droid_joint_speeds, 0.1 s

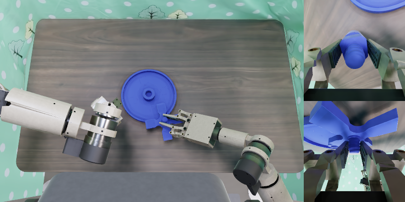R joints 117 -103 52 107 20 -73 -25, 317 -60 64, 33 75 -58, -92 40 0, 21. L joints -22 105 15 -90 -86 87 -60, 336 139 74, 21 19 -96, -68 -67 -28, 42. Camera 138 -14 901, 28 0 -96, 1 -100 0

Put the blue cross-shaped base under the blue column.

[0.06, -0.36, -0.42, -0.41, -0.08, 0.07, -0.01, 1.00, 0.00, 0.00, 0.00, 0.00, 0.00, 0.00, 0.00, 1.00]
